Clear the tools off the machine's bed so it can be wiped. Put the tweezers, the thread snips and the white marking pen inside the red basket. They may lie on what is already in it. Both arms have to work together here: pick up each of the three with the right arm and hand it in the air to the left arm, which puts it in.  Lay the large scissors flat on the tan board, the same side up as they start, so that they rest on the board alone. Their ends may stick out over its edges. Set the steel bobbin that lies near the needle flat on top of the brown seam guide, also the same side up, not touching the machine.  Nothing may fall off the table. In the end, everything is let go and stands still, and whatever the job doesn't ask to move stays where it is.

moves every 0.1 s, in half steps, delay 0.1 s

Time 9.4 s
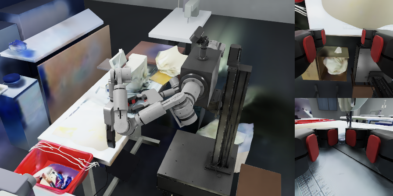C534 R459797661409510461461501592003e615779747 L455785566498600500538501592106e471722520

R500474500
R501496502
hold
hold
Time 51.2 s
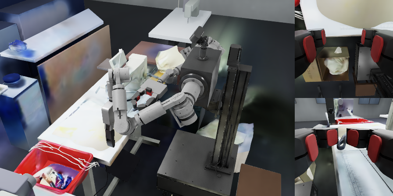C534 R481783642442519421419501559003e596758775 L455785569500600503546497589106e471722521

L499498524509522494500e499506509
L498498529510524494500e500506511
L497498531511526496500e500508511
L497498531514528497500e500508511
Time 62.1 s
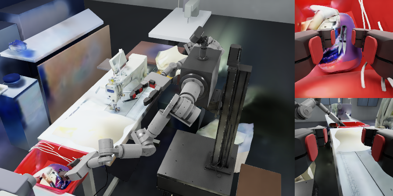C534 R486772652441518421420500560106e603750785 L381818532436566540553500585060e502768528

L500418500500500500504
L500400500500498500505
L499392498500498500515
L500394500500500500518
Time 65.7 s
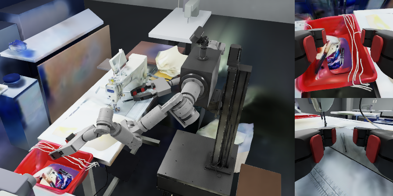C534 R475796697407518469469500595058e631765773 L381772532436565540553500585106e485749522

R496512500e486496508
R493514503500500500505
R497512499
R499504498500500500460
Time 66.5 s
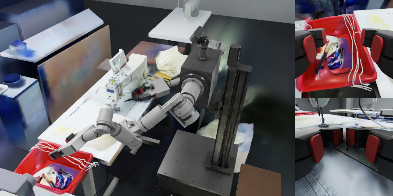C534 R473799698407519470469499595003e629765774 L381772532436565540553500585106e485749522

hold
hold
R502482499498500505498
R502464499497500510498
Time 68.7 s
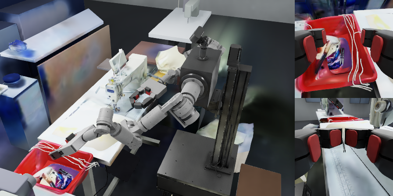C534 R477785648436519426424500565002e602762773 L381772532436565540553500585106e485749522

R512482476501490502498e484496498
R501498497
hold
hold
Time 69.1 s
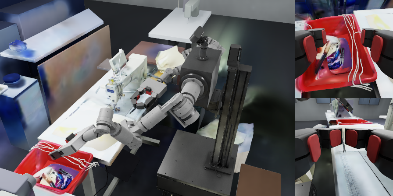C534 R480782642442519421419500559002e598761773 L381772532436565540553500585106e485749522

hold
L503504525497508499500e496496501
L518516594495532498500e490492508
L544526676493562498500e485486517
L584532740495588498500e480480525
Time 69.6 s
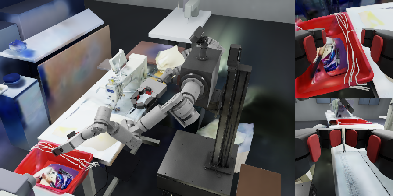C534 R480782642442519421419500559002e598761773 L384775545444568548566502575106e484748523

L633532764497604497500e474472532
L681524755500612500500e474470538
L713510723507612502500e476470542
L726498675511606500500e478466541
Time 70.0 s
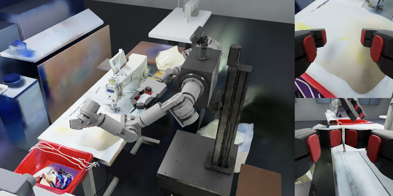C534 R480782642442519421419500559002e598761773 L416782598494569572600502507106e479742530

L715488625514594499500e479466539
L683482580516576496500e484468534
L637478547513556495500e487474527
L580484522509532496500e491482516
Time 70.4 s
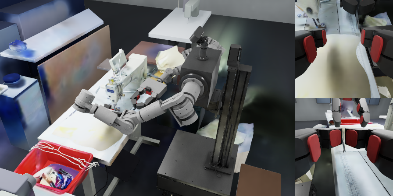C534 R480782642442519421419500559002e598761773 L458779622541561568584503446106e475737538

L529492508504512499500e498494505
L505498502
hold
hold
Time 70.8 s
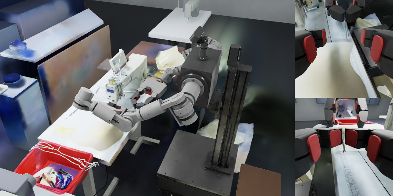C534 R480782642442519421419500559002e598761773 L465778624549559565578503438106e474735540

hold
L511514517e507520508
L537542554e526556526
L560556580e540578542
L554542567e537564533
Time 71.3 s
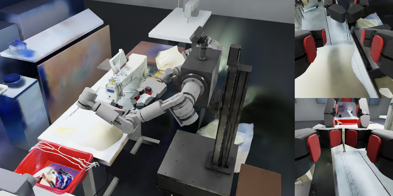C534 R480782642442519421419500559002e598761773 L470783631548559565578504438106e477740542

L527518530e519528514
L506504504
hold
hold
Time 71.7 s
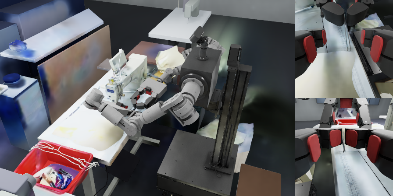C534 R480782642442519421419500559002e598761773 L476787637549559564578503437106e481747546

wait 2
L502502499500500500460
L502502499500500500460
L500500500500500500460
L500500500500500500460
L500500500500498500490
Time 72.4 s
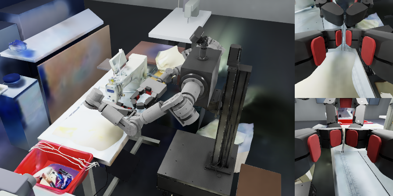C534 R480782642442519421419500559002e598761773 L476787637549559564578503437016e481747546

L500502500500500500495
hold
hold
R506502509500502500540 L497500497
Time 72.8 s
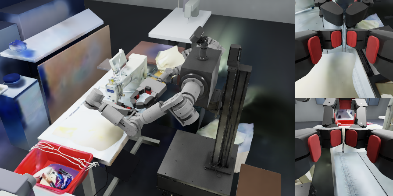C534 R479780643442518421419500559002e598761773 L476786638549558565578504437003e481747546

R513502516498502501540 L497500497499498503498
R515502522500500500540 L495502493
R515500522499500498540 L494502491
R516500524500500500540 L492500490
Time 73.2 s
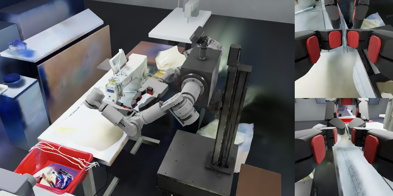C534 R483783646442519421419501559068e602761774 L474786637548559565579504438002e481747546

R508498514500500500526 L495498493
R506500510500500500511 L491494488
R508496510 L487490484
R509496512 L486490480
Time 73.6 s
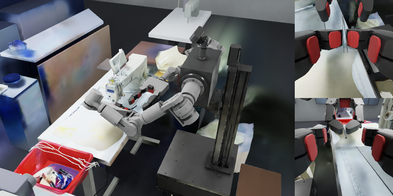C534 R485782649442519421420500559106e605761776 L473786635548559565579504438002e480746545

R506496510 L487490484
R506496509 L488490485
R505498507 L492494490
R504468505 L490466485
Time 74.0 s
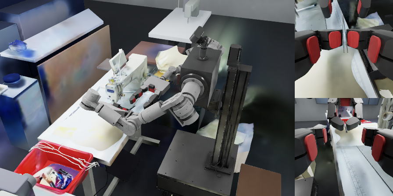C534 R486781651442519421420500559106e607759778 L470785631548559565579504438002e478743543

R505438507 L485436478
R502460506 L489456487
R500490504 L497488497
hold
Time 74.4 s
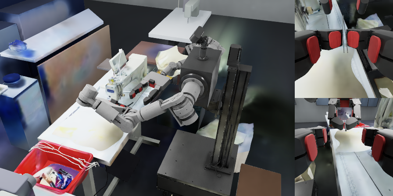C534 R486772652441518421420500560106e605754782 L468775629547559565579505438002e475738542

hold
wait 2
L486504497498494501498e501504497
L442514491496474500498e507516486
L385528475493450498498e516530474
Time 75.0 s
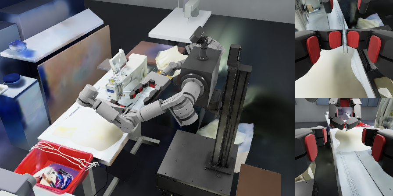C534 R486772652441518421420500560106e605754782 L465776628545560566581504442002e476739541

L332538444490428497498e521540466
L292540400488410496498e529546458
L271538346490396496498e535548454
L274532288492390497498e539548452
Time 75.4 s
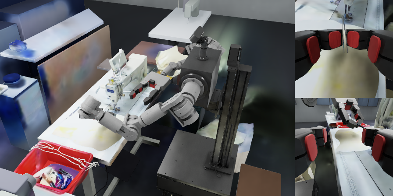C534 R486772652441518421420500560106e605754782 L427784612504565576600499496002e481747534

L301520243495390498498e542544453
L344504222497396499498e539538459
L394494232499410503498e535530464
L438488279500430504498e530524473
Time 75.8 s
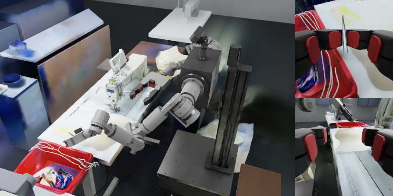C534 R486772652441518421420500560106e605754782 L388786559450567555573499568002e489755525

L471490363499458503498e517514484
L491494450501484502498e506504493
L499498492
hold
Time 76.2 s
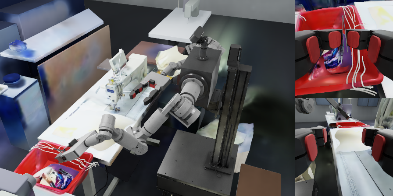C534 R486772652441518421420500560106e605754782 L382784534436566539552500585002e493758521

hold
hold
L495536504500502500498e512514504
L489616504e545546515
L499682496e572566523
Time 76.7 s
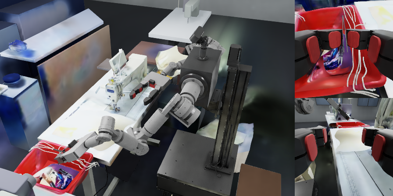C534 R486772652441518421420500560106e605754782 L381790535435565540553501585002e495761522

L510658487e564552520
L507572491e531522507
L499512498
hold
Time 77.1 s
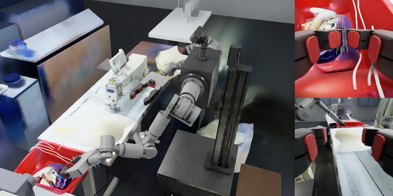C534 R486772652441518421420500560106e605754782 L382815533436566540552500585002e505770525

hold
hold
L502512499
L502524499498498501498
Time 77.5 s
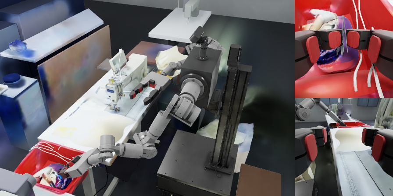C534 R486772652441518421420500560106e605754782 L382815533436566540553500585002e505770525

L499520498
L502518499
L502518499
L502510499499502498540
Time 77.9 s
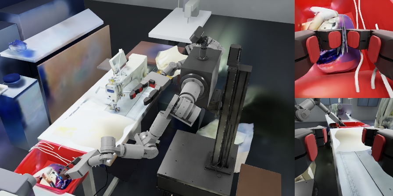C534 R486772652441518421420500560106e605754782 L381818533435565539551501586002e507771526

L502500499499502498540
L500494500498502501540
L500492500498500501513
L502466499
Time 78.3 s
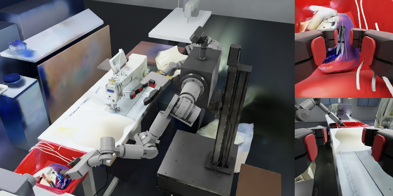C534 R486772652441518421420500560106e605754782 L381818533435566539552500585057e506770525

L503444501
L500420500500502500505
L498400501500500500507
L500394500500500500517
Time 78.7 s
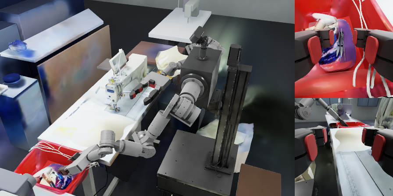C534 R486772652441518421420500560106e605754782 L382806534436567539552500585062e502767524

L499394498500500500520
L499394498500500500520
L500396500500500500515
L500414500500500500513
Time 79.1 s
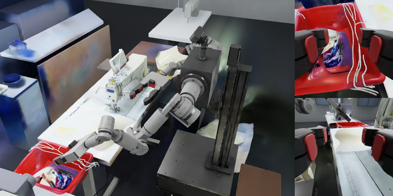C534 R486772652441518421420500560106e605754782 L382787534437567539552500585093e493759521

L500434500501500502508
L500464500
L498490501
hold
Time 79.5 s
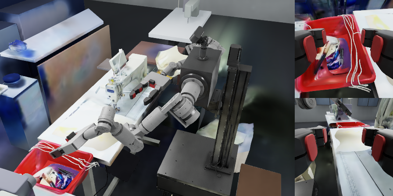C534 R486772652441518421420500560106e605754782 L382772534436566539553501585106e487751519

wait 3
R499502498e498500501
R500504496e499502498
R503506492e500506496
R504510488e502510493
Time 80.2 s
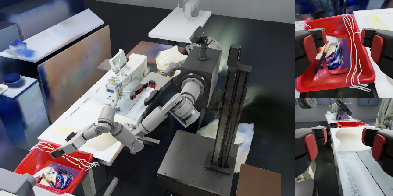C534 R487773652442518421420500559106e605754782 L382772534436566539553501585106e487751519

R506512483501500497500e502514488
R507514480e501516487
R509520479e505518485
R509518475500502500500e506520483
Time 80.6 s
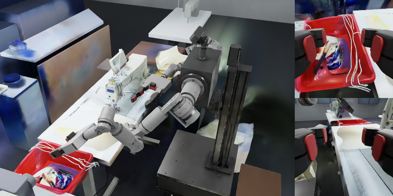C534 R489777648442520421420501559106e605757779 L382772534436566539553501585106e487751519

R509518473e506522478
R507520474502502499500e507526476
R506520472502504499500e509528473
R504518473500506500500e510528470
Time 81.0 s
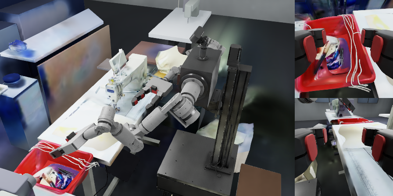C534 R490780643441520422420501561106e606762776 L382772534436566539553501585106e487751519

R502518473e511528468
R499516475500506500500e512530465
R497514475498510501500e515530462
R494514479499510503500e517530461
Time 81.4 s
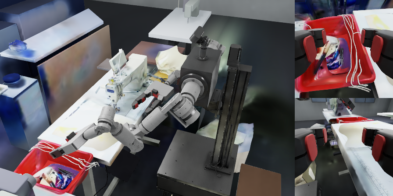C534 R490784637437520425424501565106e609769768 L382772534436566539553501585106e487751519

R490510480498510501500e517530457
R485506484498512501500e518528454
R483504490498514501500e522528453
R481502495496514501500e526526451
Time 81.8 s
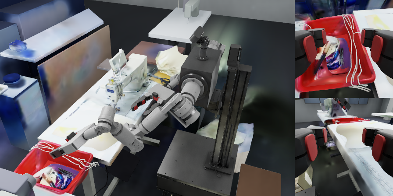C534 R488786633431519430429502571106e614775758 L382772534436566539553501585106e487751519

R477500501496516501500e527524448
R476498505496518501500e527522448
R473500513496520501500e529518448
R471496518496520501500e530516445
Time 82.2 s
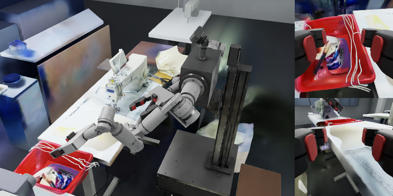C534 R483786634422516439439504579106e619780747 L382772534436566539553501585106e487751519

R471496524496520501500e531514443
R469496531496522501500e534510444
R472496537496524501500e534508444
R472494543494524502500e532504444
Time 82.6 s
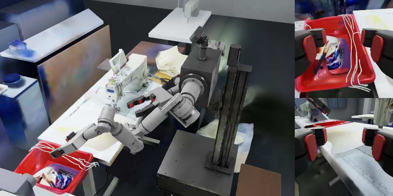C534 R476785640413514452452506588106e626782736 L382772534436566539553501585106e487751519

R474496549496522501500e532502444
R476498555496522501500e532500444
R481500559496524500500e530496445
R484500562497524499500e529494448
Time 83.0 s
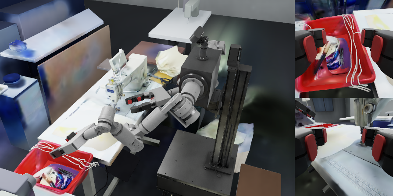C534 R471784651406512468468509594106e633783724 L382772534436566539553501585106e487751519

R486500563498522501500e527492448
R490506566500522500500e528490450
R494508567500522500500e526488451
R496506566500522500500e523486454
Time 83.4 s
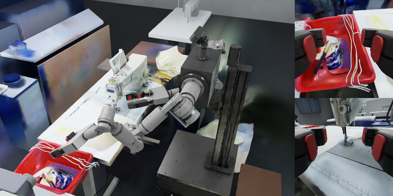C534 R468785665402512484485510598106e639781713 L382772534436566539553501585106e487751519

R500506565499520498500e521486455
R504506563501518497500e521484460
R507510560502518499500e519484462
R508510557502516499500e518484465
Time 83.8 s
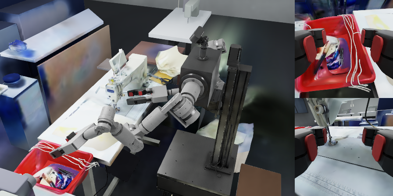C534 R468787680401513499500510599106e643778704 L382772534436566539553501585106e487751519

R510508552502514499500e517484467
R510510548501512497500e514484471
R511508543501512497500e511486474
R510506537502510499500e508488477
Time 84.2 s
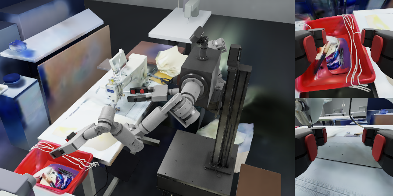C534 R470789692402514510511509599106e646774697 L382772534436566539553501585106e487751519

R510506530502508499500e507488480
R508504525502506499500e506490483
R506502521502506499500e504492488
R505502513e503496492
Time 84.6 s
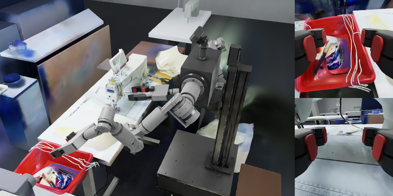C534 R472791698402515516517508598106e648772693 L382772534436566539553501585106e487751519

R502502506e502496495
Re499498498
hold
hold
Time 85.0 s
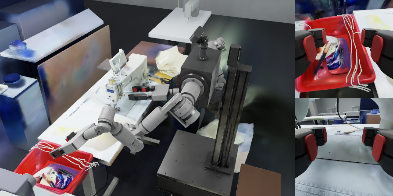C534 R472791700403515517518507598106e647772692 L382772534436566539553501585106e487751519

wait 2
R481508507499504498500e476508499
R438518529499512496500e423528507
R408508545499518498500e384536518
R426494540501516502500e402526518
R466488522501508502500e454510510
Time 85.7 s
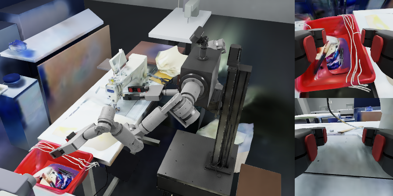C534 R460794707405517526528508596106e634776694 L382772534436566539553501585106e487751519

R493494503
hold
hold
hold
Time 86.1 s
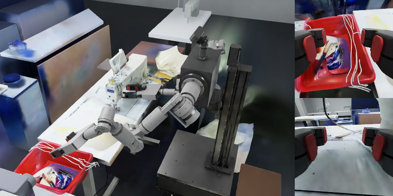C534 R457792709406516529530507595106e628778695 L382772534436566539553501585106e487751519

R499508498
R499518496
R499520496502498499500e492512529
R499518498e491514538
R498510501
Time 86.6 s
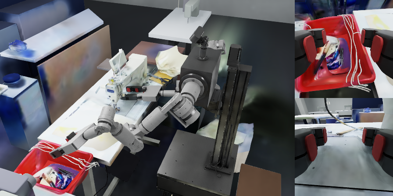C534 R457795708405517528529506595106e628778697 L382772534436566539553501585106e487751519

R500504504
R512502497
R523502493
R528502493
